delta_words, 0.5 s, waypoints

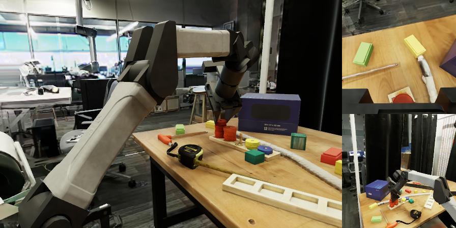R 153 165 682, -10 72 69, 98 -5 20, 32. Camera 234, 0 20 98, 100 2 0

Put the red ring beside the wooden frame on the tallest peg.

R down 1 tipaway 0 open 17
